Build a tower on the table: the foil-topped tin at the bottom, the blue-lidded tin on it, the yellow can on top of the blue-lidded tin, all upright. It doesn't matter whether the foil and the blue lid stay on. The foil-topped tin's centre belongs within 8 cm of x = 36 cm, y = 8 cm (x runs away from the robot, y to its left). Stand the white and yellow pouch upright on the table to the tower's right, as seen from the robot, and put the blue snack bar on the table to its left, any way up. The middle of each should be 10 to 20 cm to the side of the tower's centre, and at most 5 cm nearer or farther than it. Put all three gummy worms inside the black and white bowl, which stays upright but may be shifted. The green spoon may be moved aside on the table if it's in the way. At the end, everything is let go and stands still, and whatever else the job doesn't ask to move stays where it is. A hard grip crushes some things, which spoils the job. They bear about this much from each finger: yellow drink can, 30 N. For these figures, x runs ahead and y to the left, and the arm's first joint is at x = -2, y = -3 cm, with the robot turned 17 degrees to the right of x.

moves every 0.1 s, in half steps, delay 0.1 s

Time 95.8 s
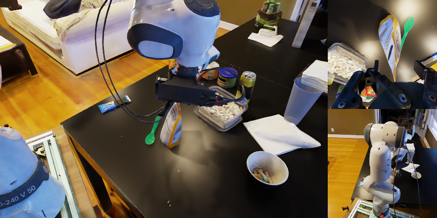C542 R506611386490593535401487507074e433472328

R511418498489484502500
R523446554476464500500
R535472605466448497500
R547492650461434494500
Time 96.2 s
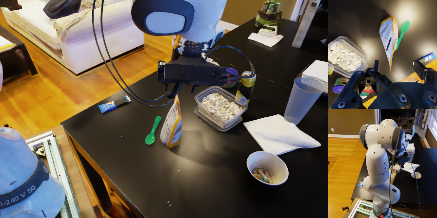C542 R507599386488595527401489495074e427471326

R555510680458426491500
R563524683458424488514
R569530678460422484514
R573532667463422479512
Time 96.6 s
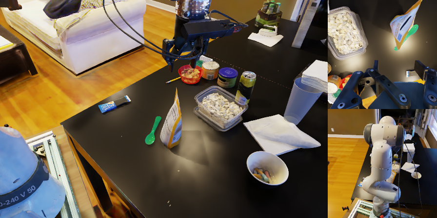C542 R511595409491600502410492457081e438475335

R572530660464422473500
R567532651468420469500
R561534645473416465500
R560546644477416461500
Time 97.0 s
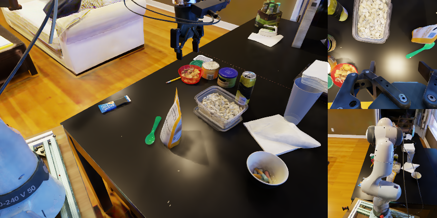C542 R519597430510598485435495424088e450485348

R559556642480414459500
R561576651488412458500
R562592661492412457500
R560610665498412457500
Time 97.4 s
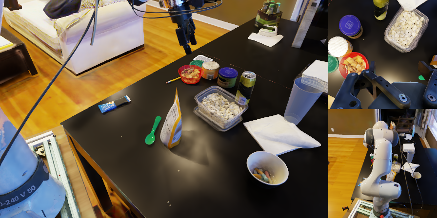C542 R525601450538592487474497403088e453493359

R558622669503414458500
R554624654506418461500
R549620640508422464500
R546606611508440472500
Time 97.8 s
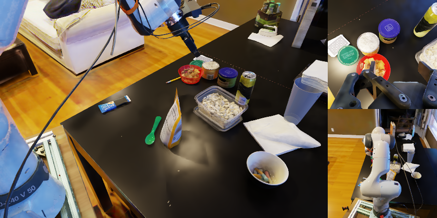C542 R533614471558581509517499401088e457505369

R540592590507458481500
R540582574506476489500
R536578567506486492500
R531572558505492496500
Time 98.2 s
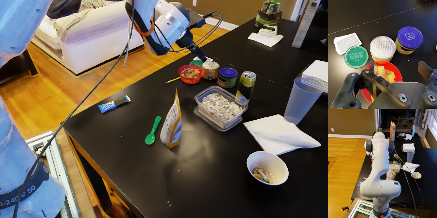C542 R540625480562575523536499407088e461517374

R526570552505492496500
R515560542503492497500
R505548533502494499500
R498540525502494499500
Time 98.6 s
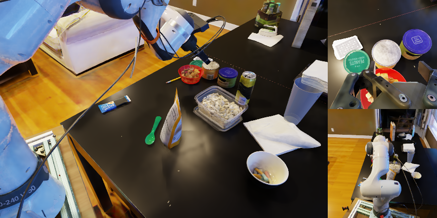C542 R545630484563574524537499407088e463525377

R493534522
R490532519
R489534518
R490532513
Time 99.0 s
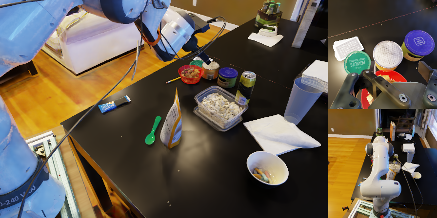C542 R545631486563574525538500407088e464528378

R494524511
R498510507
R503500503
R503494500
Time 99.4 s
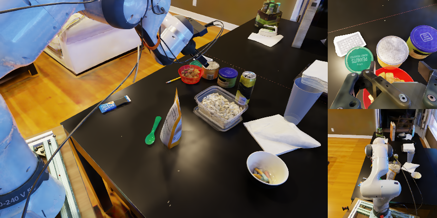C542 R544635487562574526540499408088e463531379

R503494497
R499496496
R499498496
R496498495
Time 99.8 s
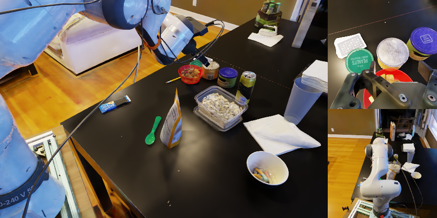C542 R544634488562574526540499408088e463531379

R496498495
R496500495
R496500495
R496500495
R496500495
R496500495
R496498495
R497498497
R497496497
R499496496
R500496497
hold
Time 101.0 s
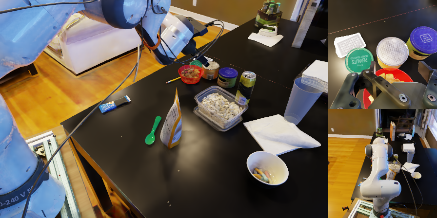C542 R544634487562574526539499408088e463531379

hold
hold
hold
hold
hold
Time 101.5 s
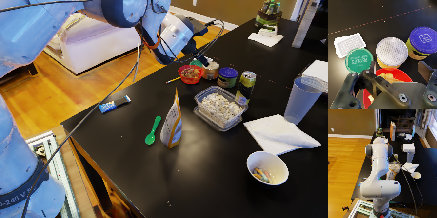C542 R544634487562574526539500408088e463530379

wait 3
R503506503
R505510506
R508512506
R509518508
R513522510
R513524512
R516526515
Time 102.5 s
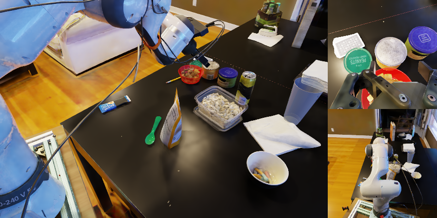C542 R545635486562574526539499408088e464531379

R520526520
R521524521
R521526521
R522526523
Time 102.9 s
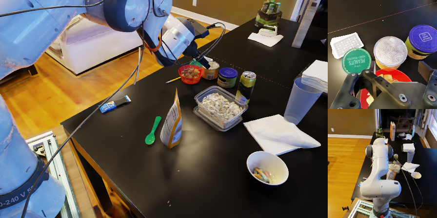C542 R546637487562574526538500407088e464533379

R521524521
R521526521
R521526521
R521524521
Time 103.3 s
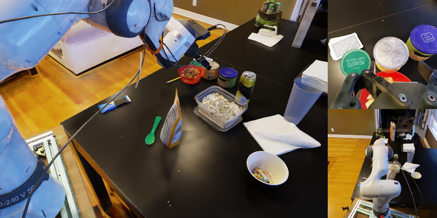C542 R547639487562574526538500407088e465536379

R521524521
R521524521
R521524521
R521524521
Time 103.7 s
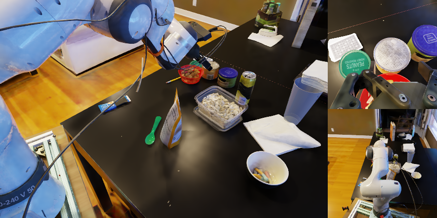C542 R549640488562574526538500408088e465539380

R523524520
R524526519
R526526518
R524526516
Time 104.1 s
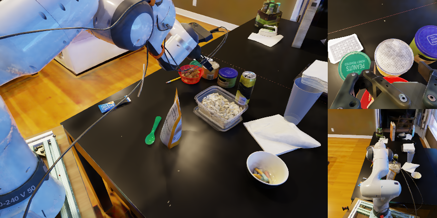C542 R550642490562574527539501408088e466544380

R526524515
R526524515
R526524515
R526524515
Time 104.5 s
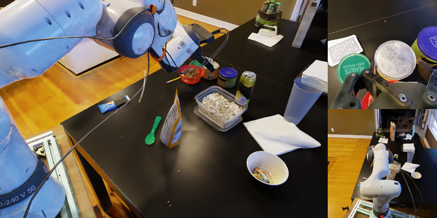C542 R553644491562574527539501408088e466548380

R526524515
R523522512
R518518508
R515516505
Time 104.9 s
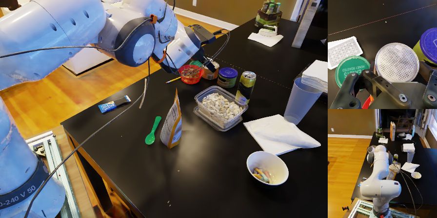C542 R554645492562574527539501408088e466552380

R513514502
R510512502
R510512502
R508508503
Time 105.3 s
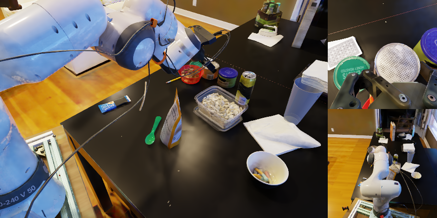C542 R555647492562574526539500408088e466555380

R511500506
R511492506
R508488506
R504490505
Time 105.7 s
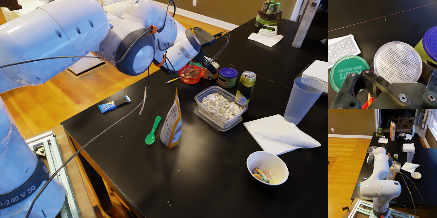C542 R556648492562574526539499408088e466558380

R501494502
hold
R496502498
R496502498
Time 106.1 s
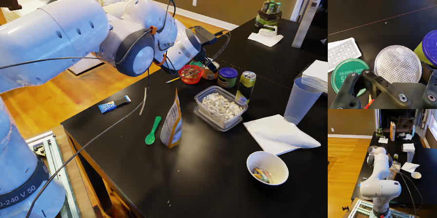C542 R556647493562574526539500408088e466558380

R496502498
R496500498
hold
hold
R496500498
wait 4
R500496500
R500496500500500500460
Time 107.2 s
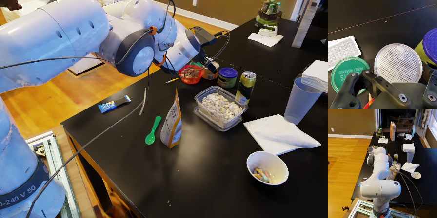C542 R556647493562574526539500408088e466558380

R500496500500500500460
R500496500500500500460
R502496499500500500460
R502496499500500500460
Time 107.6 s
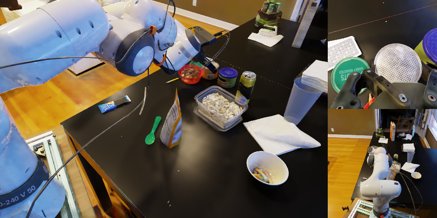C542 R556647493562574526539499408083e466558380

R502496499500500500460
hold
R503496500
R504498499
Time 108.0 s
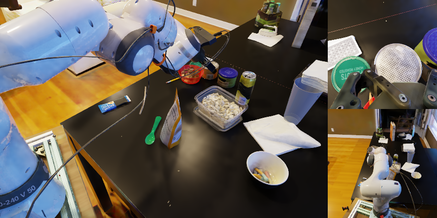C542 R555647493562574526540499408083e466557380

R504498499
hold
hold
hold
hold
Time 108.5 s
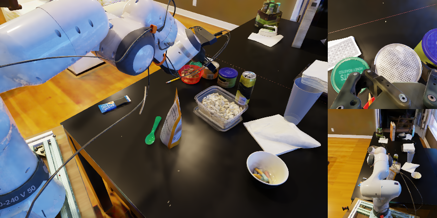C542 R556647493562574526539499408083e466557380

hold
R501484504
R504468507
R507454508
R507448508
R504448505
R501450502
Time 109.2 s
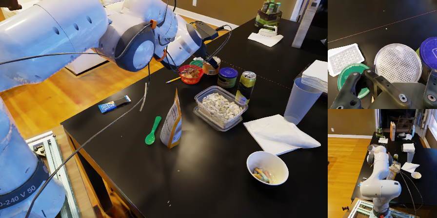C542 R557640494563573527539501408083e466554380

R497448497
R493446495
R479440481
R468434469495502504490
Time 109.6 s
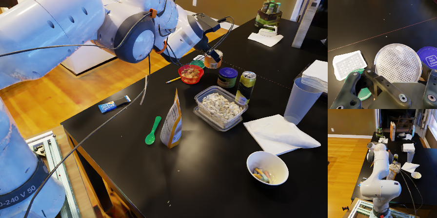C542 R558632495563572527539501408083e466547380

R438448437495512504490
R413462408497522503490
R386478377496530501490
R366486354494536500490
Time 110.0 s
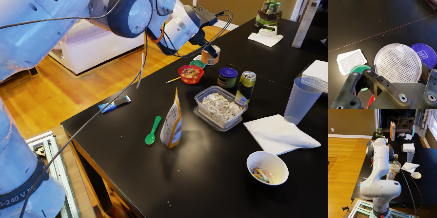C542 R550625488563574523532502405083e463529378

R355490340494540500490
R348490333495542497490
R348490335496540495490
R352486343498538494490
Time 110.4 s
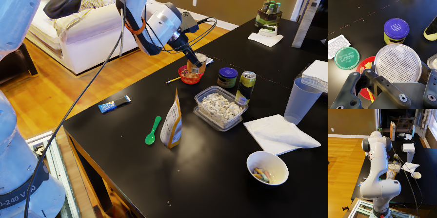C542 R530627466566575507511500401083e453509375

R355488353499538496490
R359490360500536494490
R361496369500536494490
R361502375500538494490
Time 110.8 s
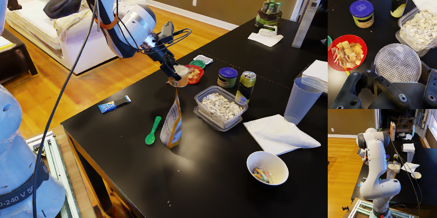C542 R509629444566575493491498400083e443496370

R360506383502538496490
R358506390502536496490
R362506397503536495490
R366506399503534495490
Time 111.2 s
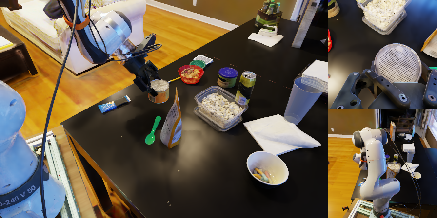C542 R487633423562575478470497405083e435490367

R387512421503530495490
R407518438503526495490
R443532470503516495490
R468546496503506495490
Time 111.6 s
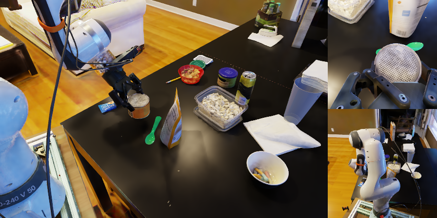C542 R472637409559574469456497410083e431488366

R486546515
R494548529
R499542538505496496490
R502538546505494496490
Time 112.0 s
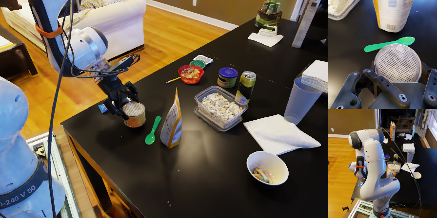C542 R469642404558574466453497412083e431490368

R503534553506494498490
R503534553506494498490
R503528553506492498490
R505522551507492496490
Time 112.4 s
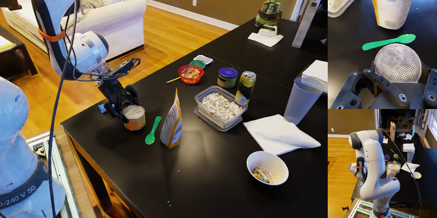C542 R469646403558573465452496412083e432492370

R505516551507492496490
R503514550506492498490
R503512550506492498490
R503512550506492498490
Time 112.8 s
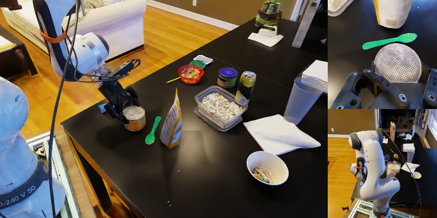C542 R469646404559573466452497412083e432493371

R502512543506494498490
R501510528
R502508514
R500506506
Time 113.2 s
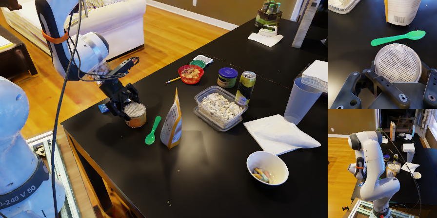C542 R470647409561573469455499411083e432495373

R500506503
R500506503
R500502500
R499498496
R499498496501500502514
R499498496
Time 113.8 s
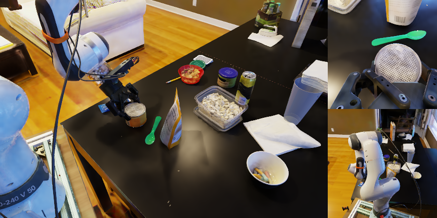C542 R470647410561573469455500411083e432495373

R499498496
R499498496
R499498493
R499498493
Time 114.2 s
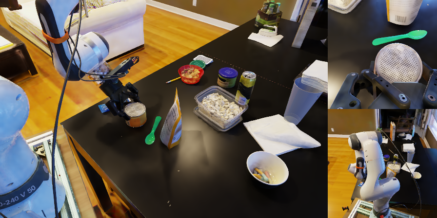C542 R470647410561573470455500410088e432495373

R499498493
R499498493
R498498491
R499498493
R498496494
R489492502
R477488510
R466486516
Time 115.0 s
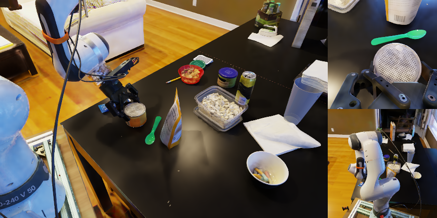C542 R469648409560574470455500410088e432495373

R456482519
R452476520
R453468522
R450444525496504495500
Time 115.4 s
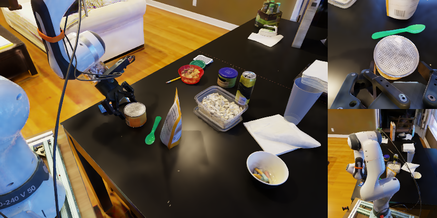C542 R463647412559575471456500410088e430493372

R447424527496504495500
R474408541495496497500
R505400551495488497500
R562406560493482498500
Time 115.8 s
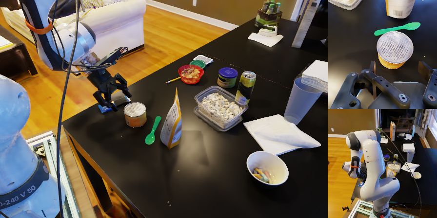C542 R459639417560575472456502410088e428491370

R604418566490478498500
R638434569490474498500
R655446573493470498500
R656460580494466500500
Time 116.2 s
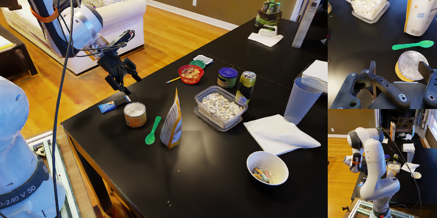C542 R473627427564573478466502406088e429487365

R652468585494464500500
R651480589494462500500
R649494593494460500500
R652512596493460501500
